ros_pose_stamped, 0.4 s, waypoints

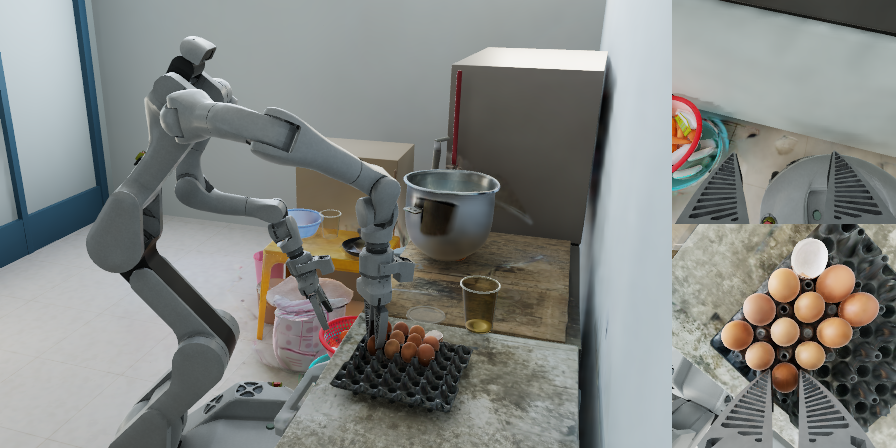R 492 -283 80, 0 0 -100, 46 -89 0, 33. L 332 204 -129, 41 -4 -91, -1 -100 4, 119. Base. Camera 497 -1717 904, -7 94 -34, 100 7 0
right_pose: {position: {x: 0.4922, y: -0.2829, z: 0.0798}, orientation: {x: 0.972, y: 0.236, z: 0.001, w: 0.001}}
right_gripper: {position: 0.0331}
left_pose: {position: {x: 0.3316, y: 0.2038, z: -0.1293}, orientation: {x: 0.978, y: -0.002, z: 0.210, w: 0.019}}
left_gripper: {position: 0.1189}
base: {forward: 0.0000, left: 0.0000, turn_left: 0.000}

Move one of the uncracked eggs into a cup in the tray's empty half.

right_pose: {position: {x: 0.4836, y: -0.2853, z: 0.1201}, orientation: {x: 0.971, y: 0.238, z: -0.010, w: 0.003}}
right_gripper: {position: 0.0298}
left_pose: {position: {x: 0.3316, y: 0.2039, z: -0.1293}, orientation: {x: 0.977, y: -0.002, z: 0.210, w: 0.019}}
base: {forward: -0.0001, left: 0.0000, turn_left: 0.000}
